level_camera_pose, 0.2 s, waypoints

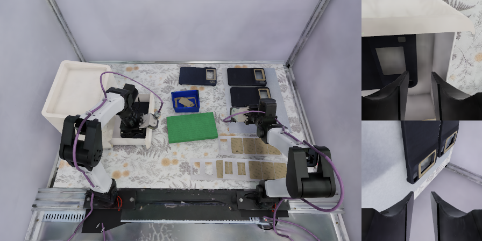R 341 852 560, -2 59 81, -1 -81 59, 26. L -229 889 453, 21 97 -11, -2 -11 -99, 32. Camera 951, -1 86 51, 100 1 0
R585713390498559581499419559026 L443722363521597489498489401032

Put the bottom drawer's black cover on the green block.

L444723366523597495497496400031
